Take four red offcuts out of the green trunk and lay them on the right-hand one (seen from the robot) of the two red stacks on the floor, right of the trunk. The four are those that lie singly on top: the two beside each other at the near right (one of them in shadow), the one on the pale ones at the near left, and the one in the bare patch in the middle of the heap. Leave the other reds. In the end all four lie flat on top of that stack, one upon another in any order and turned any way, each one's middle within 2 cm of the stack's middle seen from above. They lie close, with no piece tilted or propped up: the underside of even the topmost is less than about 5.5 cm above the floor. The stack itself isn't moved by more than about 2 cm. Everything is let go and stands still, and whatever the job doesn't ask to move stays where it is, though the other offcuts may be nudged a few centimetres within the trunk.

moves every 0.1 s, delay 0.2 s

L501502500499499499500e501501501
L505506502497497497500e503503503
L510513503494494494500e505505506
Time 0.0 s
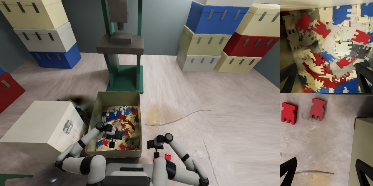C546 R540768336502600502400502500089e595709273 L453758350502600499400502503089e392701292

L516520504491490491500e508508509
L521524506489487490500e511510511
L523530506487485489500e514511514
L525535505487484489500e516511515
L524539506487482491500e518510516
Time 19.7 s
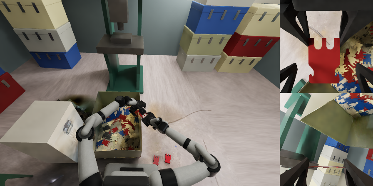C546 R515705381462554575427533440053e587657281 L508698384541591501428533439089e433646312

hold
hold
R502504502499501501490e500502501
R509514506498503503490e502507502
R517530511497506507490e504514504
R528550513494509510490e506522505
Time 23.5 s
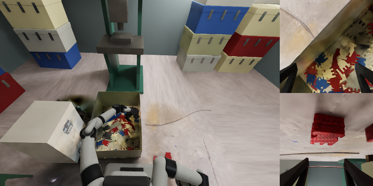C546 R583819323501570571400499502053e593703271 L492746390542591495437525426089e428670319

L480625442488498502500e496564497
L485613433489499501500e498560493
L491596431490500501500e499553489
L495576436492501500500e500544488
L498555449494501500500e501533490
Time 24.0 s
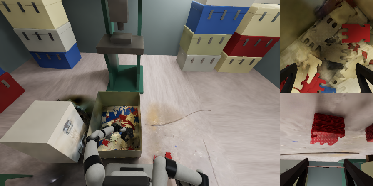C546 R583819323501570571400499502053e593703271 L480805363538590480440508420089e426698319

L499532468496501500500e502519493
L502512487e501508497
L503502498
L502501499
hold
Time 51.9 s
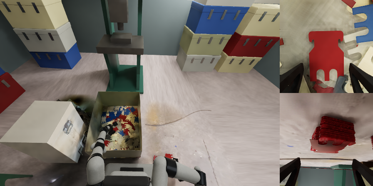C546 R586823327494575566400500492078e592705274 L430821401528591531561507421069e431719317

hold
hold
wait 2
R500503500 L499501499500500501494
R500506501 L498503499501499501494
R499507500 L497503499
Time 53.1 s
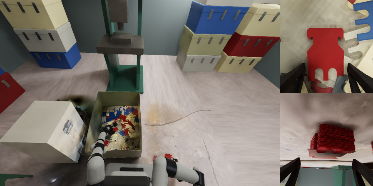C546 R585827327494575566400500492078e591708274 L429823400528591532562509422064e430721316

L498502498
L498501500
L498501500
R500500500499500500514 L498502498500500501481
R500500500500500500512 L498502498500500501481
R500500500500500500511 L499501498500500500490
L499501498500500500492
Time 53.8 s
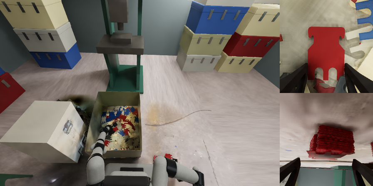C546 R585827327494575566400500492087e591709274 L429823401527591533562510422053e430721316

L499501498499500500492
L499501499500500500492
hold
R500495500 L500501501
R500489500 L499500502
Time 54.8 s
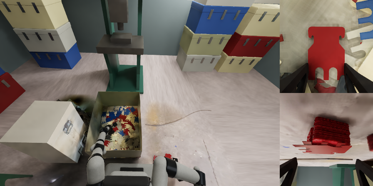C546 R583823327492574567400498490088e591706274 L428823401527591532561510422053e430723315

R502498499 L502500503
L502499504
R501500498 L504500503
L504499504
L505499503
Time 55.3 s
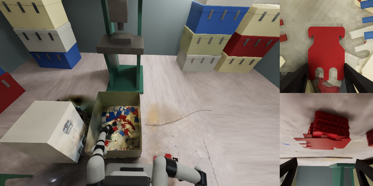C546 R584821327492574567400498490088e592704274 L427823402526591532561510422053e431725314

L507497504
L507494506499501499490
L508493506
L511494506
L510492507501501498490
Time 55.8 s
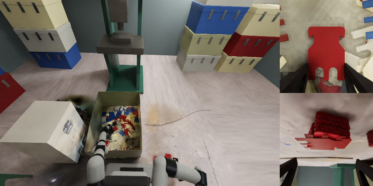C546 R584821327493574566400499491088e592704274 L428822402526592530561508422053e433726314

L505491508
L505490509501500498490
L504490509
L505491509500501499490
L508490509
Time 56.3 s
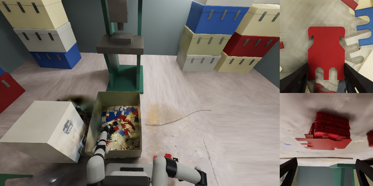C546 R584821327493574566400499491088e592703274 L430822402528591529561506421053e434725315

L510490510
L511491509501502498490
L509490509501501497490
L509489510501502498490
L508490510
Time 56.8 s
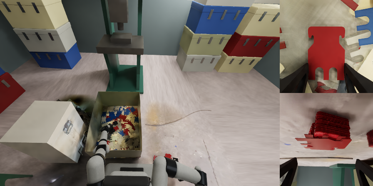C546 R584821327493574566400499491088e592703274 L431821403529592527561504421053e435725315

L507491509
L507491509
L506492508
L505492508
L505492508
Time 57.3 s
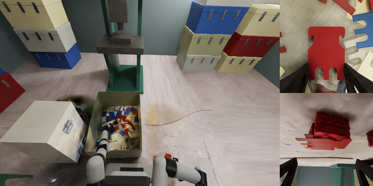C546 R584821327493574566400499491088e592703274 L432820403530592526560504420053e437725316

L504493507
L502495505
L501498502
hold
hold
hold
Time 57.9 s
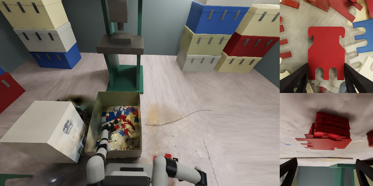C546 R584821327493574566400499491088e592703274 L433818405531591528559504420053e437725316

hold
hold
L502496503501501499490e501499501
L508484513503503499490e501494504
L517466527506507500490e501487508
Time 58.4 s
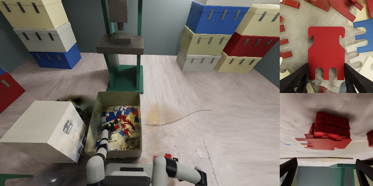C546 R584821327493574566400499491088e592703274 L433818405531591528559504419053e437724317

L526444541509512500490e501479513
L533426549511515500490e502472516
L542415550513518501490e503467517
L551408544513521502490e503463516
L559405534512524503490e503459515
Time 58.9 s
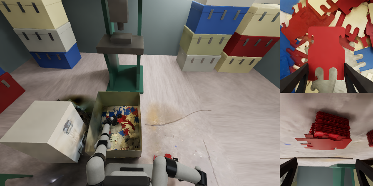C546 R584821327493574566400499491088e592703274 L448792423538587533540516410053e438714322

L560404524511525505490e504455513
L556408512510525507490e503453510
L556416499508525509490e503452506
L551426487506525511490e503452503
L543437479505524512490e504453500
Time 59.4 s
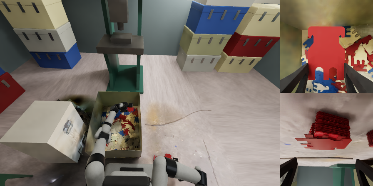C546 R584821327493574566400499491088e592703274 L484744430544586526489534407053e441691327

L533448474503521513490e504454497
L522459472501518515490e505457494
L513468471500516515490e505461492
L506475472499513515490e503464491
L498481475499510514490e502469490
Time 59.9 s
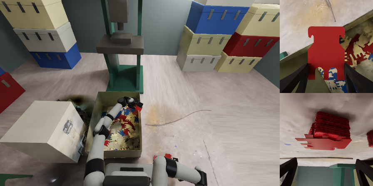C546 R584821327493574566400499491088e592703274 L499725416531594515451529418053e443673326

L494485478499507512490e502473490
L491489483498505509490e501478491
L491491488498503507490e501484493
L493495494499501504490e500490496
L494498498e499496498
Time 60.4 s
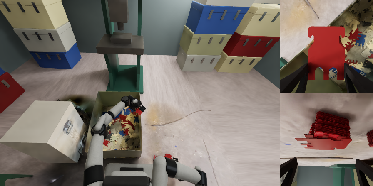C546 R584821327493574566400499491088e592703274 L499719405513599509435516426053e445661322

L496500500
L496500501
L498500500
L498500500
L497500501
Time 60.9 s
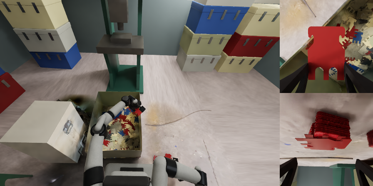C546 R584821327493574566400499491088e592703274 L498718405512599509435514426053e445659322

L498499501
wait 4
R497498505e500499502
R491491519502498501500e499497505
R482480539506495503500e498494510
R473467558509493505500e498490515
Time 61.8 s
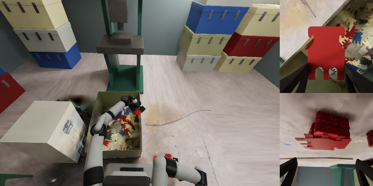C546 R583821328493575566400499490088e592702276 L497718405512599509435514425053e445659322

R460454572511490506500e496486519
R450441580512488507500e495481522
R444430581513486506500e494477523
R440418579514484506500e492473524
R434410573515482505500e490469523
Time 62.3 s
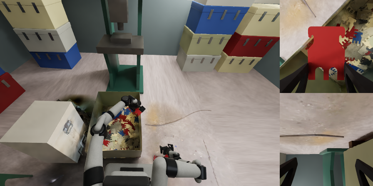C546 R567797362477561576403495475088e590694283 L497718405512599509435514425053e445659322

R432404563515481503500e489466522
R429403550514480501500e488464519
R431405536512480500500e487463515
R434411524511481499500e486463512
R440420513510483497500e486465509
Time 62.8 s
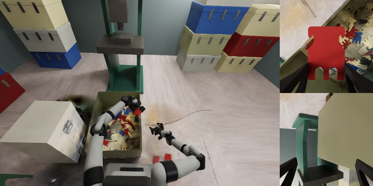C546 R535751391451542576416501445088e585678293 L497718405512599509435514425053e445659322

R447433504508484496500e487469506
R456447499507486496500e489475504
R468462497505490497500e491481502
R480479495502494498500e494489501
R490494496500497499500e498496501
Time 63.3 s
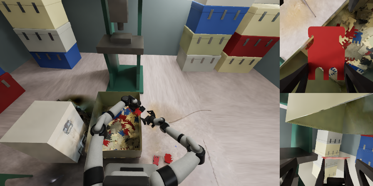C546 R512719395436535568432515429088e580664296 L497718405512599509435514425053e445659322

R496501497
R497503498
R497502498
R497502498
R497502498
R498502498
R499502499
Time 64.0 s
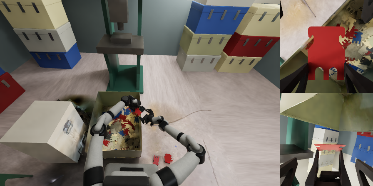C546 R510717394435536567433516427088e579662296 L497718405512599509435514425053e445659322

hold
hold
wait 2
L504499496
L507498493
L509497492
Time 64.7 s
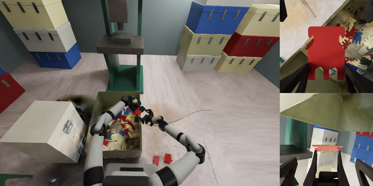C546 R509718394435536567434515427088e579662296 L497718404512599508435514425053e445658321

L509497493
L507498495
L505499496
L505499497
L505499496
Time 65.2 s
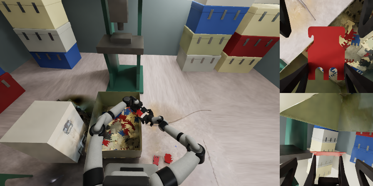C546 R509718394435536567434515427088e579662296 L501717401512599508435514426053e444657320

L505498496
L505499496
L504499497
L504500497
L505499497
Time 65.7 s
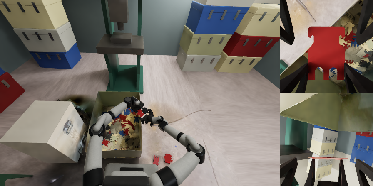C546 R509718394435536567434515427088e579662296 L503716399512599508435514426053e444656320

L505499497
L505500497
L504500497
L503500497
L504499497
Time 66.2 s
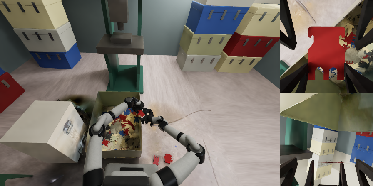C546 R509718394435536567434515427088e579662296 L505715397512599508435514426053e444655319

L504499498
L504500497
L504501497
L503501498
hold
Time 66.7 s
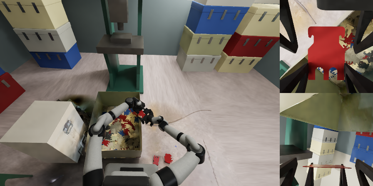C546 R509718394435536567434515427088e579662296 L506715396512599508435514426053e444654319

hold
hold
hold
hold
hold
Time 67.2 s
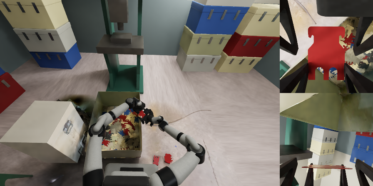C546 R509718394435536567434515427088e579662296 L506715396512599508435514425053e444654319

R500500500500500500460
R500500500500500500460
R500500500500500500469
R500500500500500500490
R500500500500500500492
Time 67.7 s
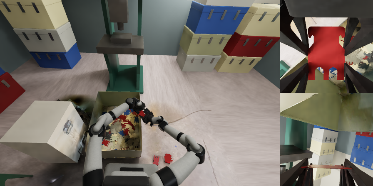C546 R509718394435536566434515427052e579662296 L506715396512599508435514425053e444654319

R500500500500500500492
R500500500500500500492
L500500500500501500518
L500500500500501500518
L500500500500500500514
hold
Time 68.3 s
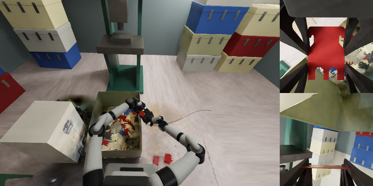C546 R509718394435536566434515427052e579662296 L506715396512599508435514425067e444654319

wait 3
L500497500
L499495500
L499494500
L498494500
L498494500
L498494500
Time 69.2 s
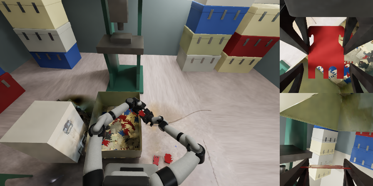C546 R509718394435536566434515427052e579662296 L506714396511599509435514425069e444654319

L499493500
L499492500
L499492500
L498492500
L499493499
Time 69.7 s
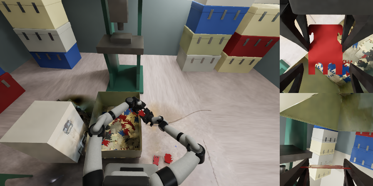C546 R509718394435536566434515427052e579662296 L505712396511599508435514425069e444653318

L500492499
L500494499
L500496500
L500497500
L500497500
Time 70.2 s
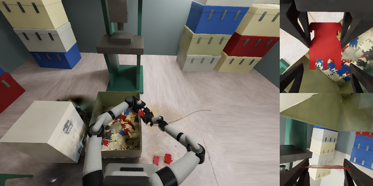C546 R509718394435536566434515427052e579663296 L505710395511599508435514425069e444652318

L500497500
L500498500
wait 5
R507509501499502501490e501504501
R525535502495506503490e504514502
R552573499490512504490e507527502
R576611487485518504490e509540501
R590633465483520502490e510548497
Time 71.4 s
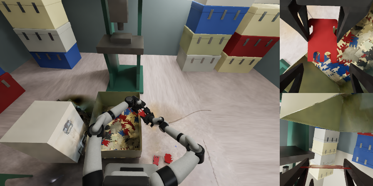C546 R517729395438536569429509431052e580667296 L505709395511599508435514425069e444652318

R560586472489513500490e507531496
R563586457489513499490e506532493
R577593440491516498490e506540490
R559580444489512496490e505531491
R557584420486510494490e505532485
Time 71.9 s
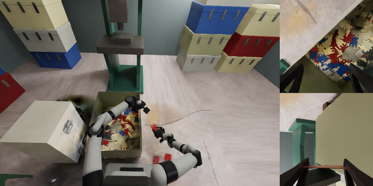C546 R553778378457548576412497453052e584685294 L505709395511599508435514425069e444652318

R561563425493510494490e503533485
R567568408490509491490e502535481
R551559404488505492490e503530480
R529527447495503496490e501517488
R514505488500502498490e500505496
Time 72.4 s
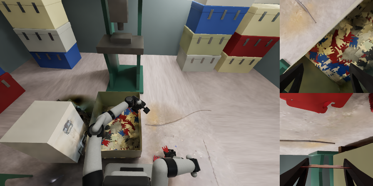C546 R581816332473569567406497465052e585701288 L505709395511599508435514425069e444652318

R504498503
R501499503
R501499503
R501499503
R501499502
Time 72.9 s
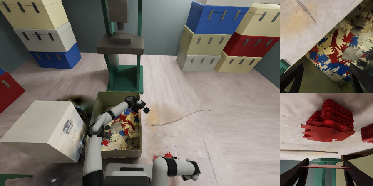C546 R585818328476570567406499467052e585704285 L505709395511599508435514425069e443654318

hold
L493508504501499500500e497503501
L474530515500496499500e489513504
L445563527500491498500e479528508
L412604529498485499500e469544510
L432579515497489500500e477532506
L426589503497490501500e476536503
L413608492500490501500e472546499
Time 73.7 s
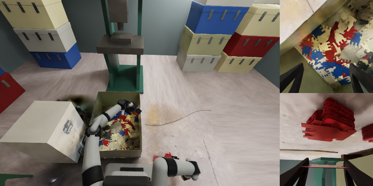C546 R585818329476570567406499467052e585704285 L477741405513599509448515416069e434666320

L431588488498492502500e479537499
L407610463492490506500e474545494
L407610451496493504500e473547489
L438580458497496503500e482534491
L428588434492495506500e480536486
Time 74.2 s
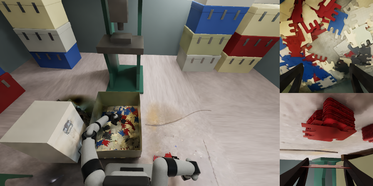C546 R585818329476570567406499467052e585704285 L444781399511599511458515410069e423682319

L432575435495497504500e482534484
L438570431495498504500e484533484
L452553438493498504500e488524486
L481522473497500502500e495510494
L501501502
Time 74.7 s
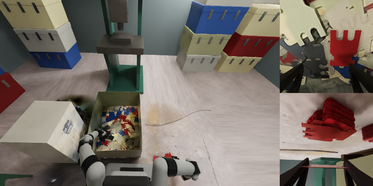C546 R585818329476570567406499467052e585704285 L410818365502600498464499407069e416697313

L506498507
L504500503
L503501501
L502501501
L502501500
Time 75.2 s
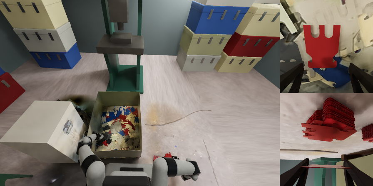C546 R585818329476570567406499467052e585704285 L410818365502600499464500407069e414699312

L502501500
hold
hold
hold
hold
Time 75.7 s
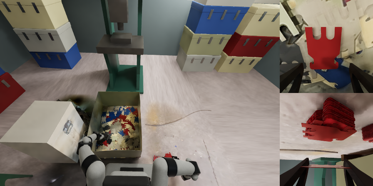C546 R585818329476570567406499467052e585704285 L411818366502600499463500407069e415699312

R500502500 L501503500
R500503500 L503505500501500500500
R499504499 L504506500
R498505497 L502506499
R498506496 L502506499501499500500
R499505497 L501505500
R498505497 L500505499
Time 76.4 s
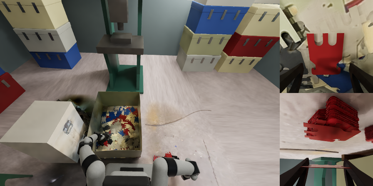C546 R585818330477569568405500467052e585705286 L413820366503600501462502408069e415700312

R498505497 L501505500
R498504497 L500504500
R498504497 L499503500501499500500
R499505497 L498503500
R499507497 L498504499
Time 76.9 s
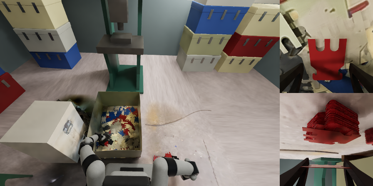C546 R585820330477569568406500467052e584707286 L415822366503600502462503407069e416701312

R498507496 L498504499
R497507496 L499504499501499501500
R498506496 L499504500
R499504497 L499503499
R498503497 L499502498
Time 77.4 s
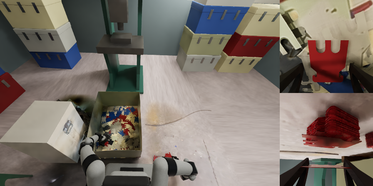C546 R585822330477569568406500467052e583709286 L414823366503600503463504407069e416702312

R498502497 L499502498
R498502497e503499496 L497501499
R499501497e503499496 L497501499
R497502494 L498501499
R502502493
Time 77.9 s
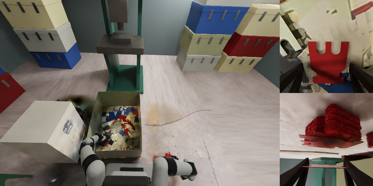C546 R584822332475568569406499467052e583710285 L415823366503600503463504407069e417702312

hold
hold
hold
hold
hold
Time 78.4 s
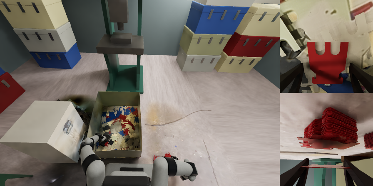C546 R584823330476569568405499467052e584710285 L415823366503600503463504407069e417702312

hold
hold
R499504500 L500501499500499500493
R499508500 L501503498500499500493
R500509499 L502503498
R498508500499499499490 L503503498
